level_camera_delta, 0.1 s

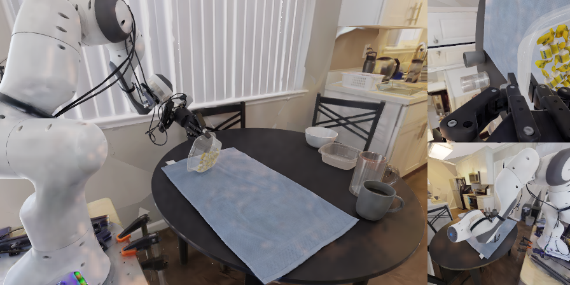R -27 359 859, 71 45 -53, -34 89 31, 17. Camera 528, 0 40 91, 100 0 0

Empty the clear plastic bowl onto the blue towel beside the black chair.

R509485519483501470484
